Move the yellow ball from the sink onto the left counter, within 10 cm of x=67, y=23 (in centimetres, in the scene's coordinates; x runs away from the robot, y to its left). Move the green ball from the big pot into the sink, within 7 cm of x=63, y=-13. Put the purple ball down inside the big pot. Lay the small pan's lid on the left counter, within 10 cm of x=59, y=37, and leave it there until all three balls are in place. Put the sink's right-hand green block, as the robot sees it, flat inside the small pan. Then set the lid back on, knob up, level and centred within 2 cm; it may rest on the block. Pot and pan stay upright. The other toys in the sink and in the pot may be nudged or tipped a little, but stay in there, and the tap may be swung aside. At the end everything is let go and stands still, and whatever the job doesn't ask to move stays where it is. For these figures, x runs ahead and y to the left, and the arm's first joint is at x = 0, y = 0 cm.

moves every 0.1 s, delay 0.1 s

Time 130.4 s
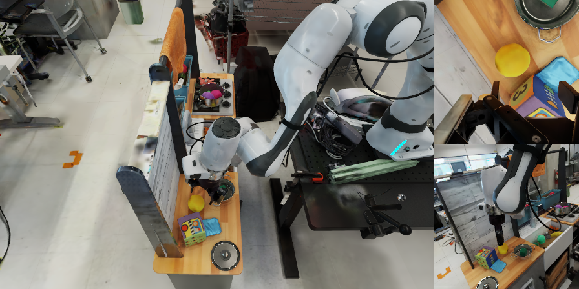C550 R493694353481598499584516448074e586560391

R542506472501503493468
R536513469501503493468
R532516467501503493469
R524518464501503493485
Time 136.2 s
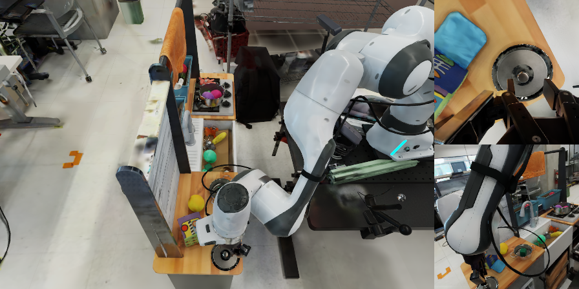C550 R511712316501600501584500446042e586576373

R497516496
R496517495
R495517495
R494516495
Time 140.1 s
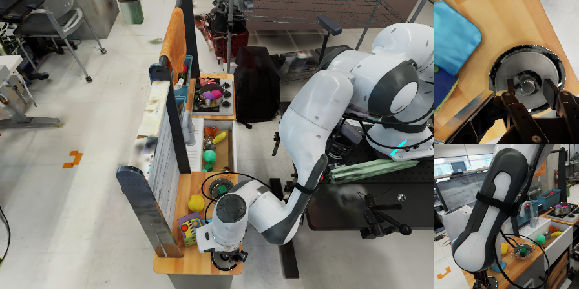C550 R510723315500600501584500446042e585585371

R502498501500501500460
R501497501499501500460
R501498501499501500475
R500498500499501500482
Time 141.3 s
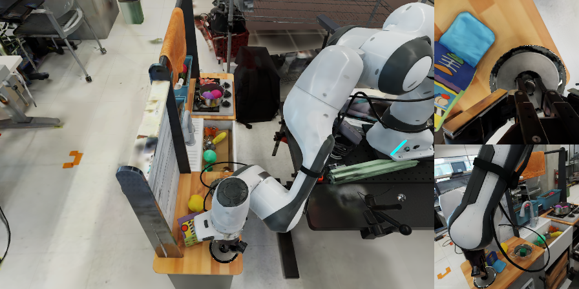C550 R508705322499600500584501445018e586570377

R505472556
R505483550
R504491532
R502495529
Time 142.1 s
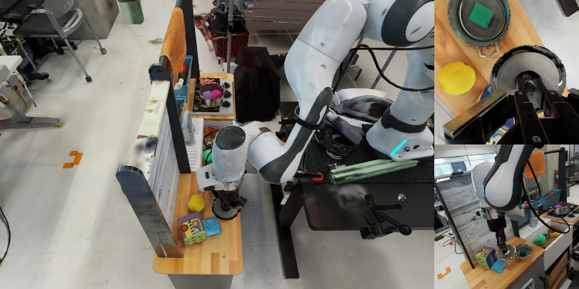C550 R510697351501600502583500444018e588555391

R494499534
R494501534
R493506537
R493510538
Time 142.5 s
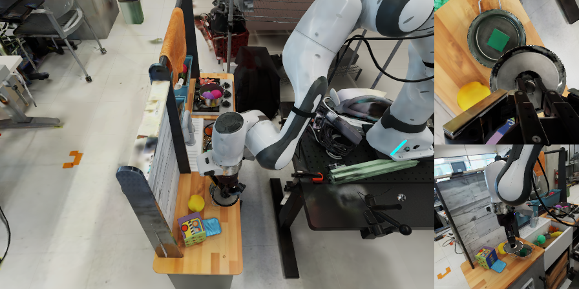C550 R510697363501600501583499444018e588553397

R492516532
R492520527
R491523517
R489527510
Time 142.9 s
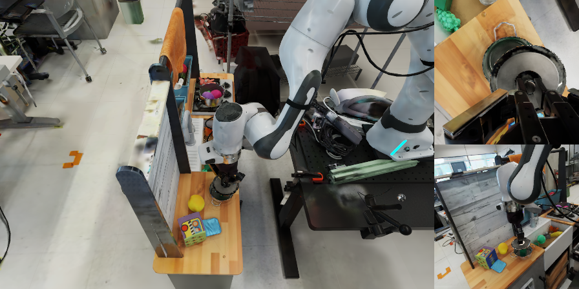C550 R511701373502600501583499444018e588554402

R488523503
R487523500
R485522499
R484518499
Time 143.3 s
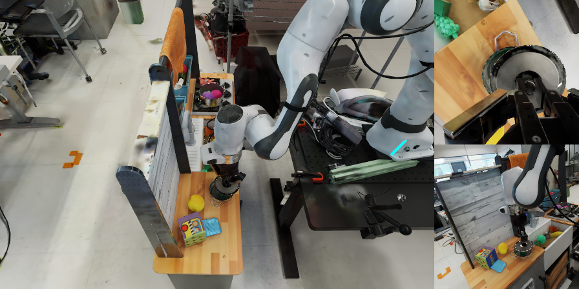C550 R512705375502600501583499445018e586556403

R483518500
R482518499
R481517499
R481517498
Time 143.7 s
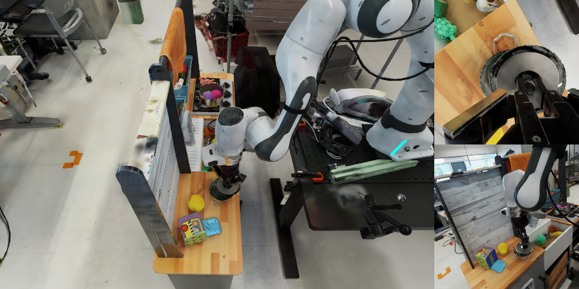C550 R513707375502600500583498445018e586557403

R481518498499499503490
R481517498500498503490
R481517498
R481516498
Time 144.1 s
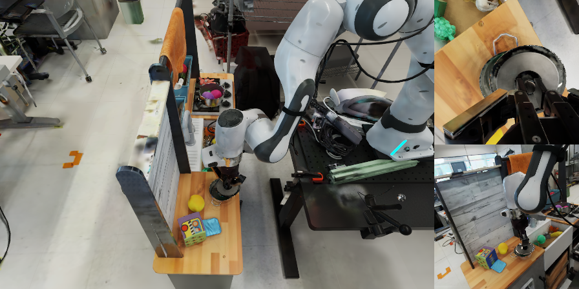C550 R513709375502600500583498445018e585559403

R481516498
R481514498
R482513498
R482512498
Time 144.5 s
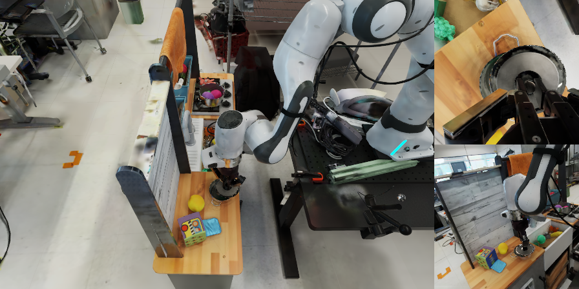C550 R512711375502600500583498445018e585560403

R482511497
R482510497
R482510497
R483509498
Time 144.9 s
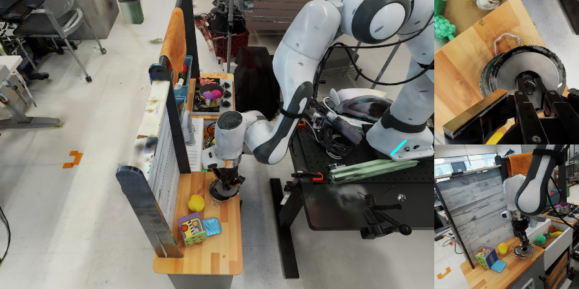C550 R512712375502600500584499446018e584561402

R486507498
R490503499
R494499500
hold
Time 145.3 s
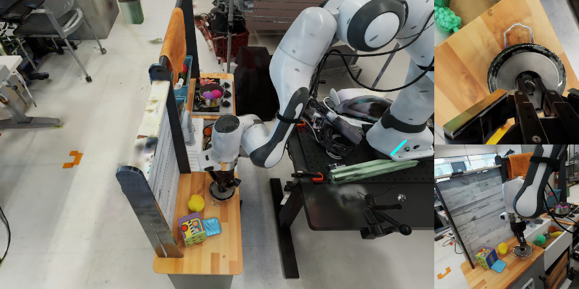C550 R508714375499600500584501446018e583564401

R501498500
R502497500
R502497500
R502497500
R502497500
R502497500
R502497500
R502497500
R502497500
R502497500
R502497500
R502497500
R503498500
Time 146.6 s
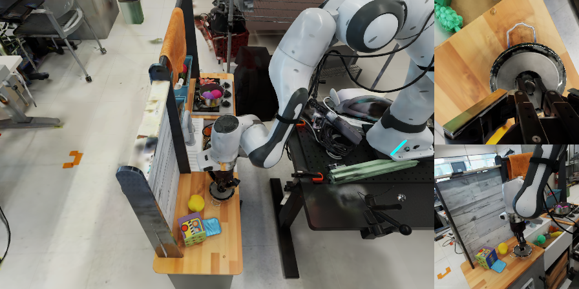C550 R507714375499600501584501446018e583564401

R503499500
R504499500
R504499500
R503499500
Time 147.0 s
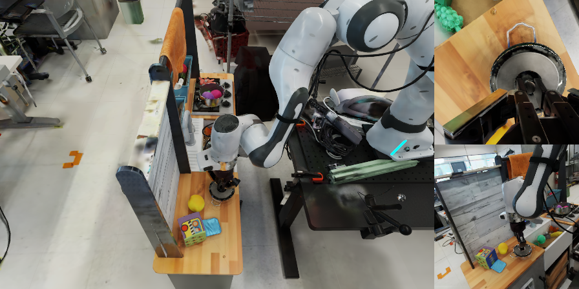C550 R508713375499600501584501446018e583564401

hold
hold
hold
hold
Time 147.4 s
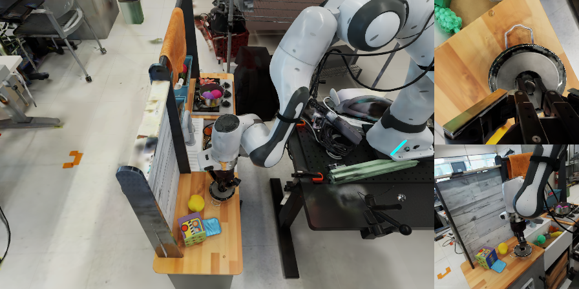C550 R508713375500600501584501446018e583564401

hold
R500501500499501500532
R500501500499500500532
R499501500499500500532
R499501500500500500523
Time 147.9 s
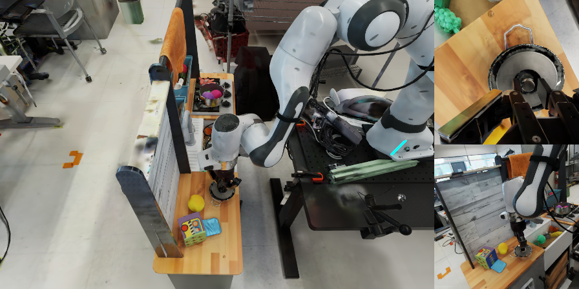C550 R508713375500600500584500446033e583564402

R500501500500500500510
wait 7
R499491499
R499481499
R501460500
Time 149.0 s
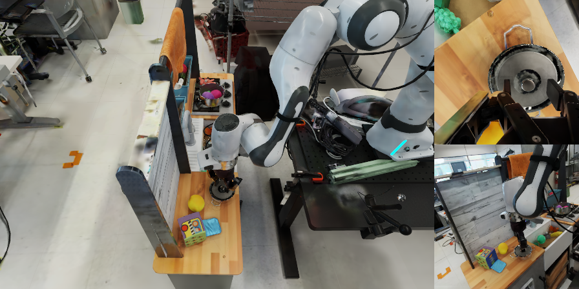C550 R508712374500600500584500446050e584562402

R505442501
R511431502500500499539
R517427504500500499539
R520437504500500499538
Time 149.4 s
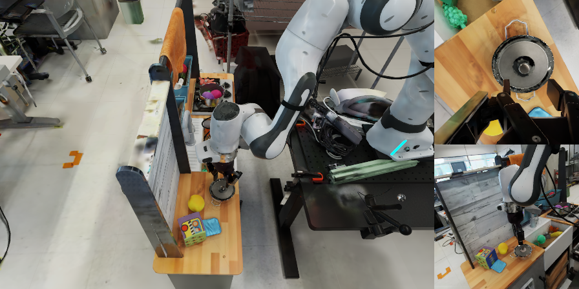C550 R508696373500600500584500446063e589552403

R521449505500500500525
R516469504500500500513
R511485503
R506495503
